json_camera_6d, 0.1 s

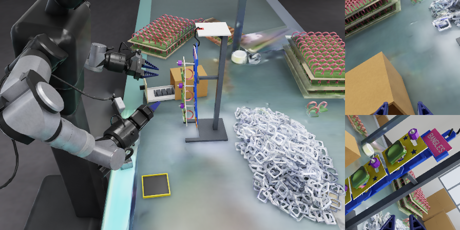R -55 -38 1070, 47 -57 67, 47 -48 -74, 15. L -74 -205 1435, 96 16 23, -5 91 -41, 29. Camera 962, -1 -78 -63
{"right": {"position": [-0.055, -0.038, 1.070], "rotation": [-0.744, -0.666, -0.044, 0.472, -0.479, -0.740], "gripper": 0.015}, "left": {"position": [-0.074, -0.205, 1.435], "rotation": [0.274, -0.383, -0.882, -0.051, 0.910, -0.411], "gripper": 0.029}}

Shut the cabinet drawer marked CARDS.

{"right": {"position": [-0.059, -0.035, 1.068], "rotation": [-0.734, -0.678, -0.043, 0.480, -0.472, -0.739], "gripper": 0.014}, "left": {"position": [-0.097, -0.201, 1.462], "rotation": [0.347, -0.446, -0.825, -0.027, 0.874, -0.485], "gripper": 0.029}}
